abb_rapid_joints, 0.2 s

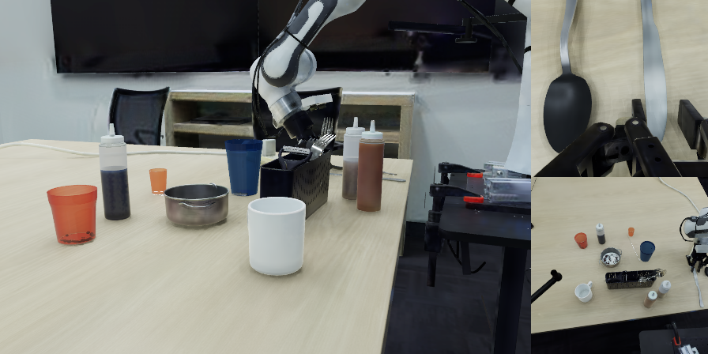R joints -1 48 -4 -95 2 107 -3, 494 -45 20, -60 3 -80, 6 100 -1, 32. Camera 144 1145 257, 40 -89 -21, -91 -41 0
MoveAbsJ [-1.4,47.8,-3.9,-95.2,2.0,106.6,-3.3], vmax, fine, tool0;
g_MoveTo 32.2;

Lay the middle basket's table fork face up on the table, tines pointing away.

MoveAbsJ [-1.4,45.9,-3.8,-94.5,1.9,104.1,-3.5], vmax, fine, tool0;
g_MoveTo 33.1;
